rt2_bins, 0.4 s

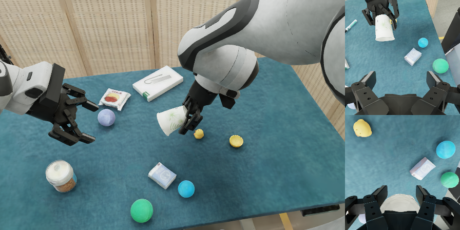R 464 -71 143, -20 45 -87, -97 2 23, 51. L 388 164 257, 9 -65 -75, -99 -1 -11, 85. Camera -29 -12 771, 65 -4 -76, -6 -100 0

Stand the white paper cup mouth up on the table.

0 116 152 132 185 135 129 102 142 102 108 76 123 126 0
